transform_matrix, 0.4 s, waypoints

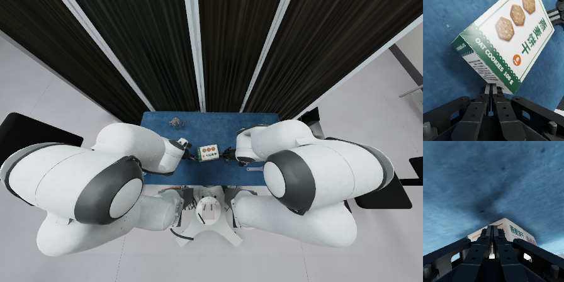R 312 -94 30, 14 68 -72, -91 38 18, 1. L 278 90 34, -9 -57 -82, -48 -70 53, 1. Camera 99 -22 884, 35 0 -94, 2 -100 0
right matrix: -0.400 -0.905 0.144 0.312 -0.624 0.384 0.680 -0.094 -0.671 0.182 -0.719 0.030; gripper: 0.001
left matrix: 0.874 -0.478 -0.088 0.278 -0.438 -0.697 -0.568 0.090 0.211 0.535 -0.818 0.034; gripper: 0.001

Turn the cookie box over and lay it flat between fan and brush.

right matrix: -0.404 -0.906 0.125 0.312 -0.622 0.372 0.689 -0.104 -0.671 0.201 -0.714 0.034; gripper: 0.000
left matrix: 0.865 -0.492 -0.098 0.276 -0.453 -0.682 -0.574 0.100 0.215 0.541 -0.813 0.047; gripper: 0.000
